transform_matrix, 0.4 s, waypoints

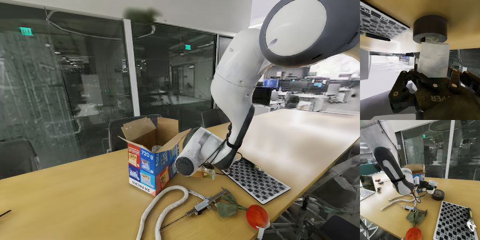R 682 27 140, 69 -66 -30, 68 73 -6, 83. Camera 65 431 531, 88 -38 -29, -41 -91 -3
matrix: -0.254 0.682 0.685 0.682 0.165 0.729 -0.664 0.027 -0.953 -0.056 -0.298 0.140; gripper: 0.083

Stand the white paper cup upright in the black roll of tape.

matrix: -0.189 0.740 0.645 0.700 0.196 0.672 -0.714 -0.002 -0.962 -0.009 -0.272 0.135
